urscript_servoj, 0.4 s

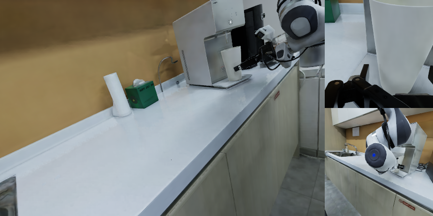R joints -23 21 -18 -127 122 125 33, 580 -335 80, 94 6 -33, 6 -100 -2, 83. Camera 205 457 254, 75 -58 -32, -66 -70 -27
servoj([-0.4074, 0.3729, -0.3189, -2.2233, 2.1308, 2.1865, 0.5751])
rq_move(0)

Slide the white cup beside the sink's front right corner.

servoj([-0.3885, 0.4261, -0.3039, -2.1516, 2.1563, 2.2279, 0.5809])
rq_move(1)
